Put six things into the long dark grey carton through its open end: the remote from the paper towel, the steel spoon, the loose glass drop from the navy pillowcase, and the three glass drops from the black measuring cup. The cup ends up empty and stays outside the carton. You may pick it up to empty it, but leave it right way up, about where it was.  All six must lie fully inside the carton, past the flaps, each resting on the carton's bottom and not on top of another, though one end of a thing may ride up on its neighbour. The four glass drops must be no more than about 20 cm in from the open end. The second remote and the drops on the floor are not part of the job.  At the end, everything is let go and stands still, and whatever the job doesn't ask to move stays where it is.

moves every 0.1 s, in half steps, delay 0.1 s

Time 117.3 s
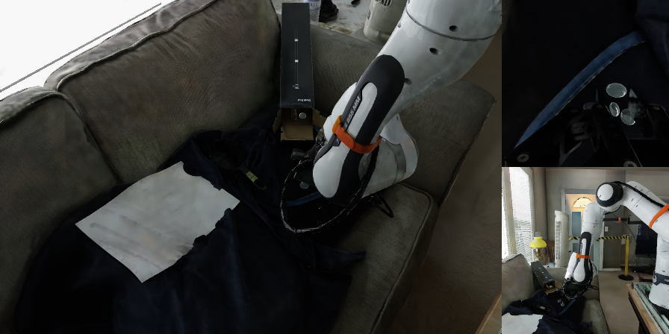C548 R537682402482595524407475528029e576527347

R494520505
R492520506
R492518506
R495514507
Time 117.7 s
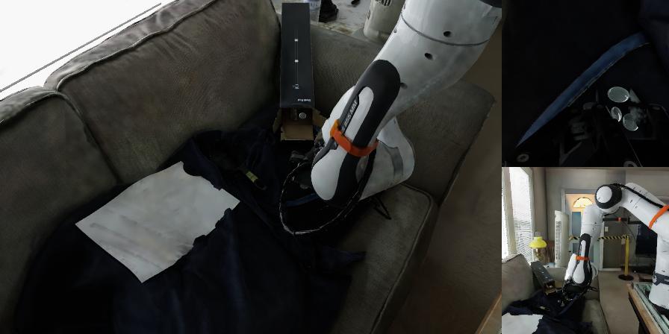C548 R537684403482595524407475528029e575529348

R497510505
R498506504
R498502504
hold
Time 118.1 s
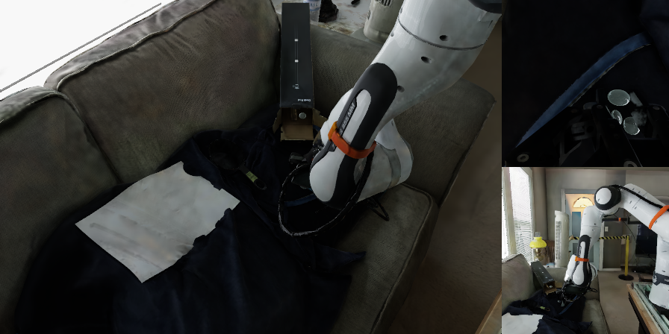C548 R536685403481595524407475528029e575530348

hold
R501502502502500499470
R503502500502500499470
R504502502502500499473
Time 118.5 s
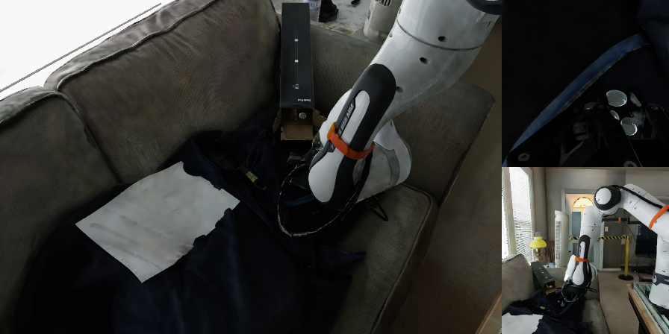C548 R535686403481595524407475527021e575531348

R504502502500500500479
R504500502500500500479
R501500502500500500479
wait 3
R502492499
R503486497
R504468499502500499490
R506450498505500496490
R506430513516500487490
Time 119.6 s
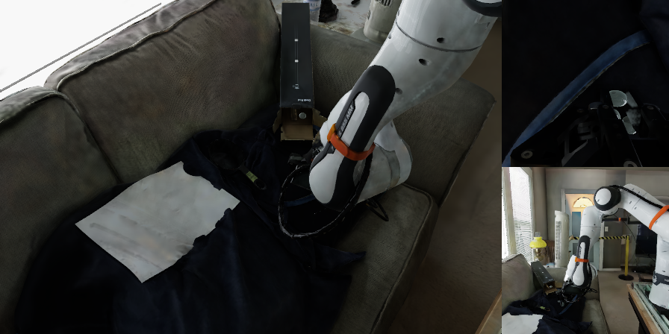C548 R536685404481595526407474527021e572530346

R506416523525500480490
R498410542540500467490
R490410557551500458490
R487418573560500454490e303566299
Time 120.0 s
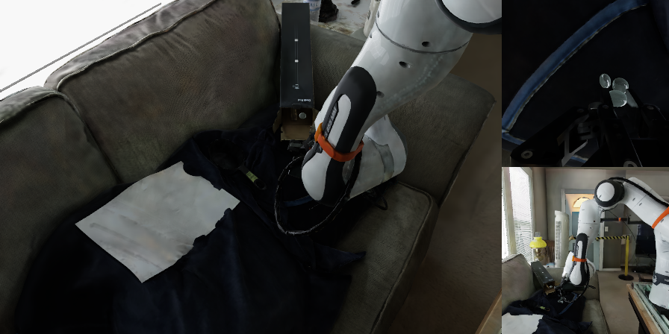C548 R537675412493591541405482524021e559529333

R488426587566500451490e310626286
R491452603566500454490e337680310
R494476619565500460490e374726342
R502512620558502470490
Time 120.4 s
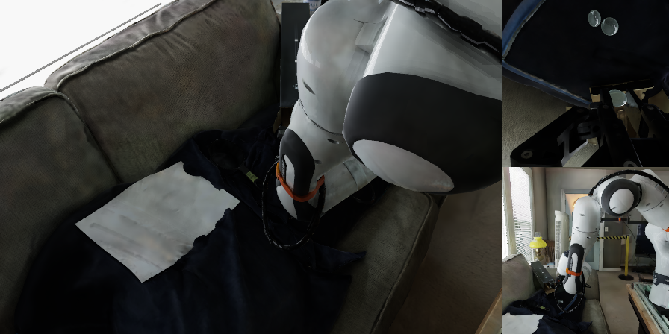C548 R535663422511575565402497520020e537542308

R514540618550502480490
R522558606540502486490
R525562593531502490490
R521554576520504496490
